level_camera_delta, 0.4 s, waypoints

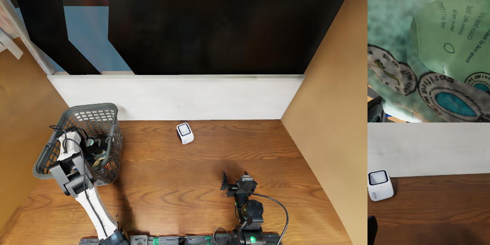R 244 678 288, -1 6 100, 100 1 1, 98. L -541 775 378, -20 96 -18, 82 6 -57, 70. Camera 871, 1 74 67, 100 -1 0

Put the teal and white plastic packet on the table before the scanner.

R500500500 L532357486527506505497
